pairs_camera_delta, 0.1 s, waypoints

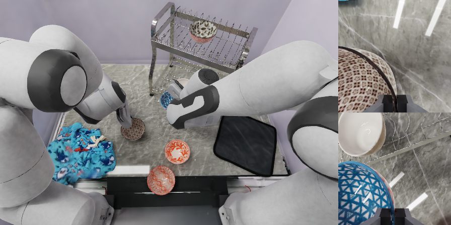R 57 -22 819, -23 31 92, 68 73 -8, 4. L -192 32 907, 35 63 69, -27 -63 72, 4. Camera 856, 2 -51 -86

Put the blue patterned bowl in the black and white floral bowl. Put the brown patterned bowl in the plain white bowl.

R: position x=+10 y=-8 z=-34 rotation rx=-0.6 ry=+0.6 rz=-0.3 grip=-4 | L: position x=+0 y=+0 z=+0 rotation rx=+0.2 ry=+0.3 rz=+0.2 grip=-4
